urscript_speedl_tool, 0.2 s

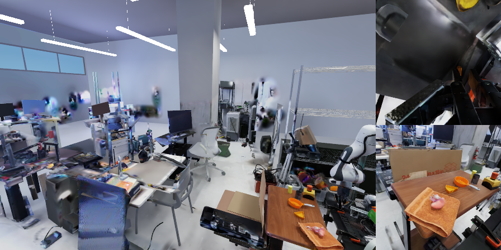R 1142 888 1132, -11 97 -20, 3 -20 -98, 17. Camera 888, 0 22 98, 100 0 0

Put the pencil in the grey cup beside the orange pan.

speedl(in_tool([0.004, 0.001, 0.008, 0.00, 0.00, 0.00]), a=5)
rq_move(203)
